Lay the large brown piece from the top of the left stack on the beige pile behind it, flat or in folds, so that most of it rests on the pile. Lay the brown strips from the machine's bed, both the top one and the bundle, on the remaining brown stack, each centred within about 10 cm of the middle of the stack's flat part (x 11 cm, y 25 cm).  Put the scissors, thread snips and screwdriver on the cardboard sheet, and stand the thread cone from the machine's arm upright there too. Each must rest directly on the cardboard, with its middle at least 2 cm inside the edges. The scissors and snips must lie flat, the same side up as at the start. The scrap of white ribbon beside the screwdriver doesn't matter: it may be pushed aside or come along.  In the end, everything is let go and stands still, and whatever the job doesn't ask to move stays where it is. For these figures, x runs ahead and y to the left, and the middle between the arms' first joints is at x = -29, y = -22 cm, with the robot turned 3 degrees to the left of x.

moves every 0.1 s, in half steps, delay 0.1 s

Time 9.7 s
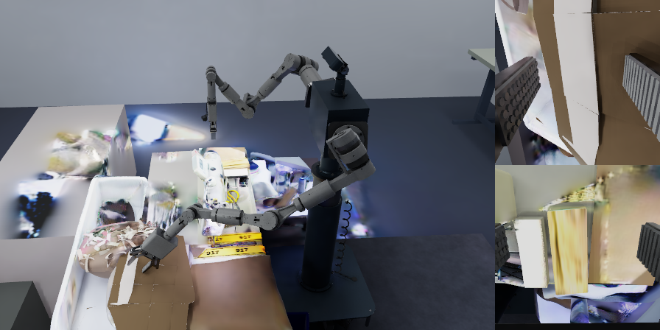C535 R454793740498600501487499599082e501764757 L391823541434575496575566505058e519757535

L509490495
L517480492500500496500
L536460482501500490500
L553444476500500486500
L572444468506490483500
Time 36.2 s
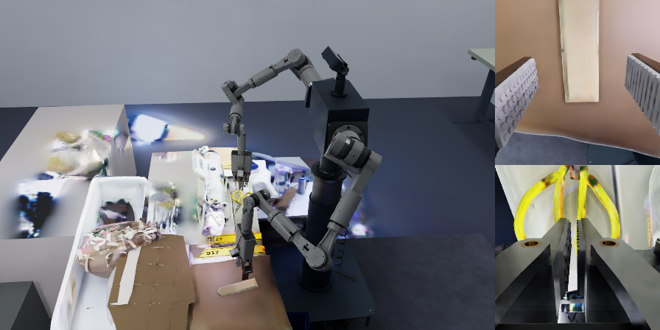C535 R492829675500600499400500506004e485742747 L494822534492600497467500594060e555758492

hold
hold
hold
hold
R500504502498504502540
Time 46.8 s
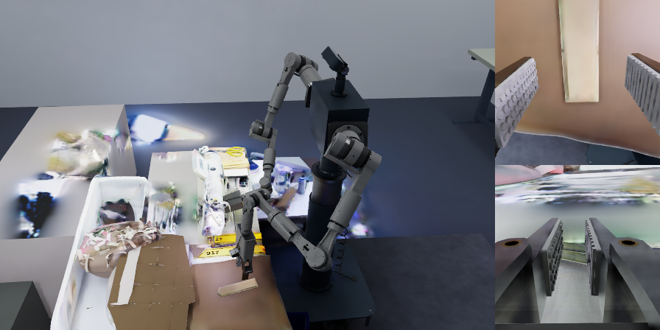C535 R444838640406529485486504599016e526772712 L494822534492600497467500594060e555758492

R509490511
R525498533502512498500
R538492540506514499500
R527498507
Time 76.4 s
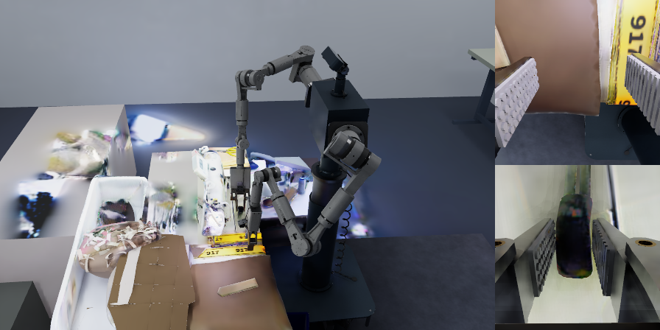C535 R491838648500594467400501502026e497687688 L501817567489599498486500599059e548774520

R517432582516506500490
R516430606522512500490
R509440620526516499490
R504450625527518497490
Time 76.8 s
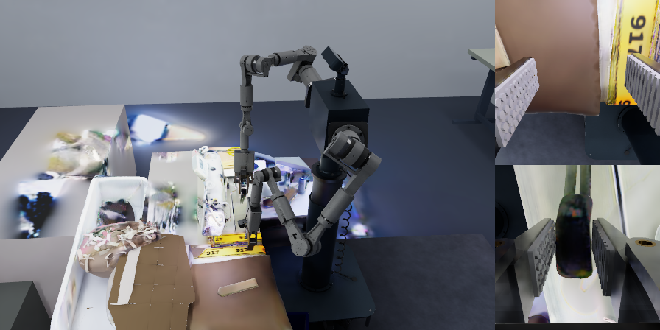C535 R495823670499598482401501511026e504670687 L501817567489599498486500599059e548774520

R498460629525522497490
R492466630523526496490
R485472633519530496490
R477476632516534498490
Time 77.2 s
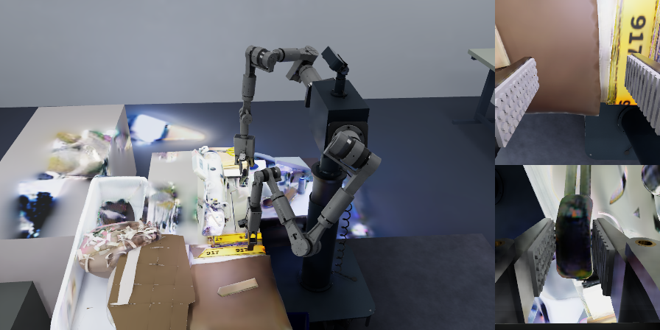C535 R494816698500600499404500529026e505662689 L501817567489599498486500599059e548774520

R469484631510538497490
R465488631504540496490
R455494630498546500490
R450500625495550506490
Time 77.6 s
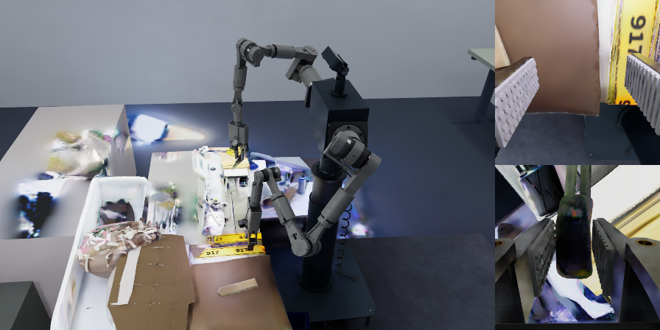C535 R486813725502600503418500557026e494660708 L501817567489599498486500599059e548774520

R442508622489554511490
R437516618484556516490
R431534611481558524490
R428550601481558528490
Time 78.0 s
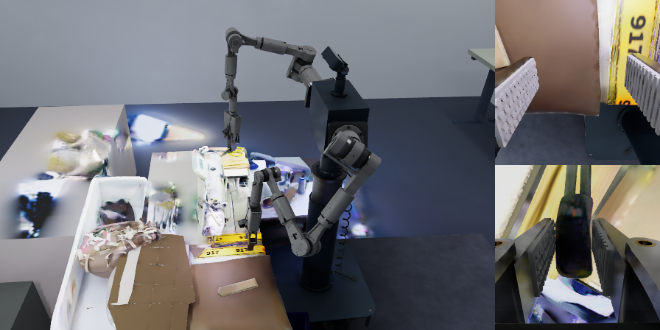C535 R473817750489599494446499584026e483664748 L501817567489599498486500599059e548774520

R443568582483550526490
R453584563487538525490
R476578540494524515490
R495566524497514508490e515586562
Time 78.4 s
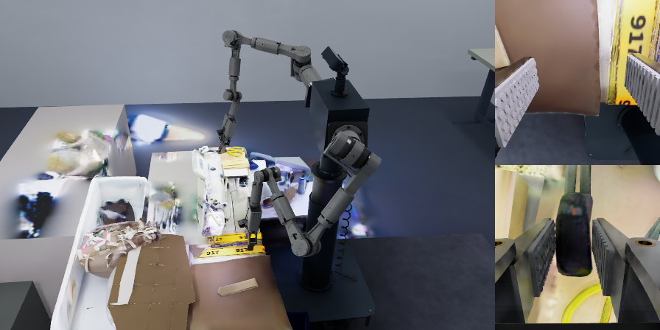C535 R462832764469595492472499596026e485681786 L501817567489599498486500599059e548774520

R501548506498506504490e510558533
R504532504
R502516502
hold
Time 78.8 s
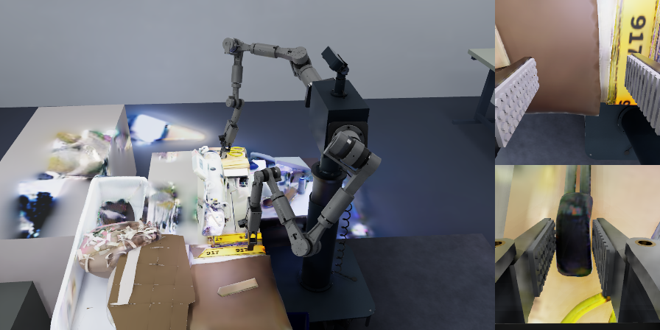C535 R462839764467594491474500596026e486690792 L501817567489599498486500599059e548774520

hold
hold
R500500500500500500517
R500500500500500500517
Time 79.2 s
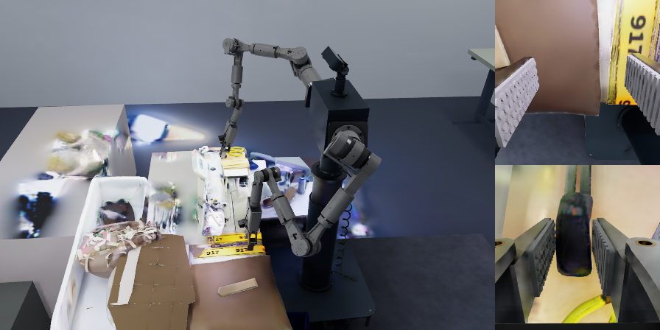C535 R462839764467594491474500596027e486691792 L501817567489599498486500599059e548774520

R500500500500500500515
R500500500500500500505
hold
hold
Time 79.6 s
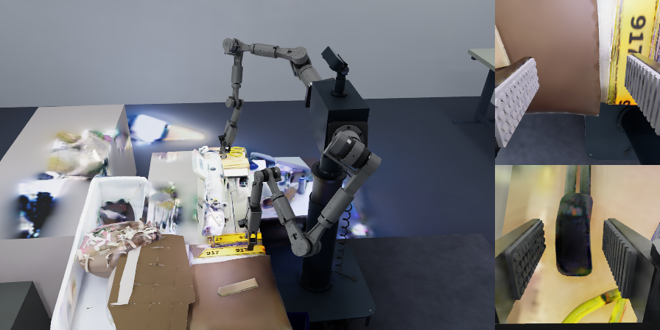C535 R462839764467594491474500596041e486690792 L501817567489599498486500599059e548774520

hold
R500490500
R500480500
R500462500
R500448500
R496438500
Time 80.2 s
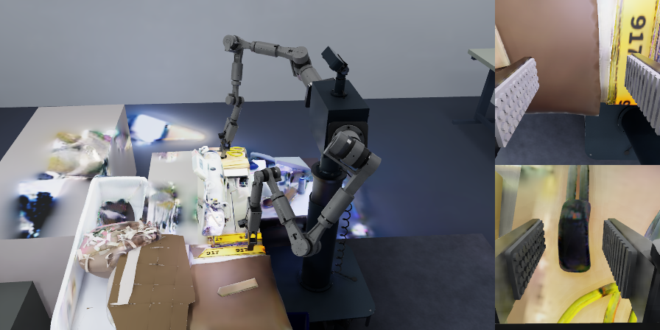C535 R462833764467594491474500597041e487684791 L501817567489599498486500599059e548774520

R496436500
R496452500
R496470500
R498486500
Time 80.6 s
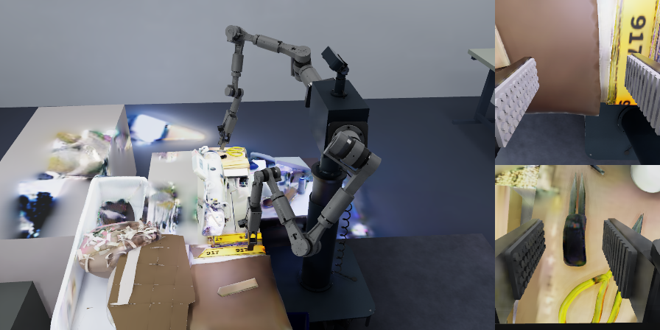C535 R462823764467594491474500597041e489675791 L501817567489599498486500599059e548774520

R500494500
hold
hold
hold
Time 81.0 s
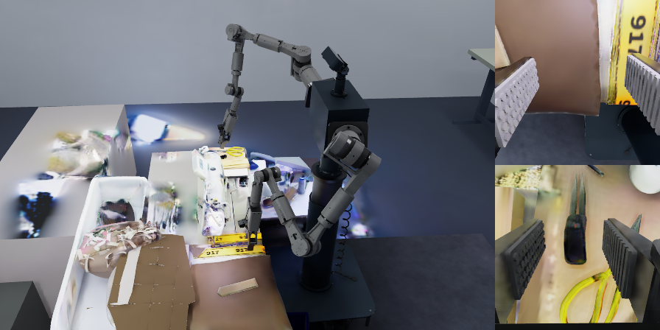C535 R462822764467594491474500597041e489673790 L501817567489599498486500599059e548774520

hold
hold
hold
hold
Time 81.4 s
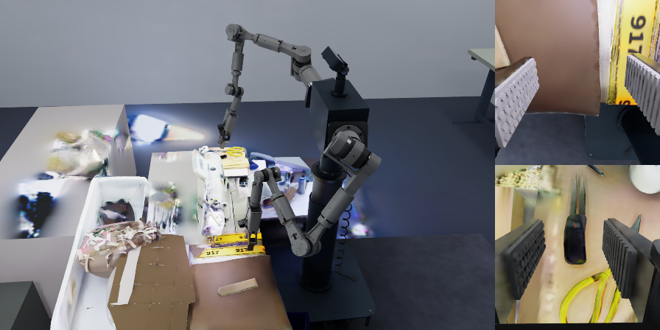C535 R462822764467594491474500596041e489673790 L501817567489599498486500599059e548774520

hold
hold
hold
hold
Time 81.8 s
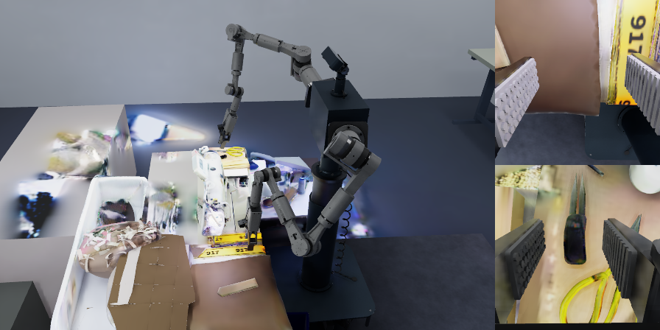C535 R462822764467594491474500596041e489673790 L501817567489599498486500599059e548774520

hold
hold
hold
hold
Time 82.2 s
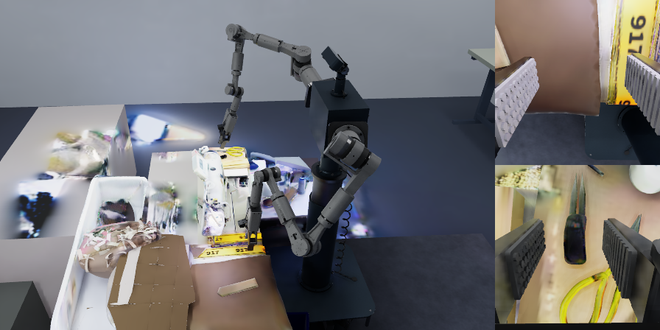C535 R462822764467594491474500596041e489673790 L501817567489599498486500599059e548774520

done
